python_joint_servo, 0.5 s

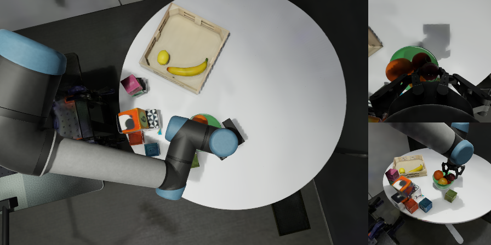R joints -210 -50 86 -125 -90 -49, 667 -228 102, 0 0 -100, 33 -94 0, 50. Camera 562 -201 990, 2 8 -100, 97 -22 0
arm.servo_j([-3.663, -0.879, 1.496, -2.190, -1.570, -0.860])
arm.gripper.move(0.050)

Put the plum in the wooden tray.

arm.servo_j([-3.660, -0.926, 1.473, -2.120, -1.570, -0.858])
arm.gripper.move(0.010)
